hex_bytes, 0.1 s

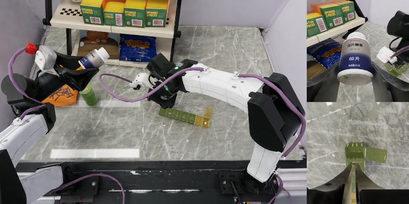R 48 685 331, -32 94 10, 29 -1 96, 7. L -186 484 372, 77 -16 62, 63 -1 -78, 50. Camera 755, 1 89 45, 100 -2 0

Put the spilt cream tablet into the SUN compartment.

7E2801845800800800FB0800800800800800800E7C
